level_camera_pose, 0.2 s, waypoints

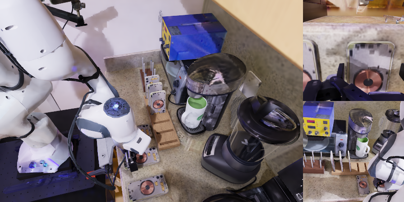R -79 730 332, 4 100 2, -25 -1 97, 84. Camera 749, 0 75 66, 100 0 0
R480683333504600502475499597084

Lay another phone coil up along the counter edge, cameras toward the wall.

R484676334496600500476499597084
